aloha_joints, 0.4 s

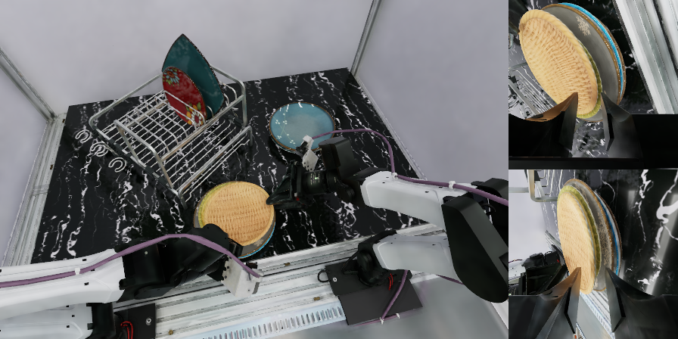R joints 14 67 21 2 -43 43, 203 -117 83, 35 77 -53, -1 -56 -83, 28. L joints -79 69 34 -14 -12 53, 120 29 83, 32 -58 -74, -68 40 -61, 29. Camera -120 2 716, 56 -11 -82, -20 -98 0
[-1.384, 1.205, 0.589, -0.253, -0.212, 0.917, 0.33, 0.242, 1.173, 0.363, 0.028, -0.750, 0.759, 0.32]

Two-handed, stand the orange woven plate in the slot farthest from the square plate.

[-1.377, 1.223, 0.583, -0.220, -0.204, 0.927, 0.33, 0.263, 1.217, 0.329, 0.181, -0.761, 0.831, 0.32]
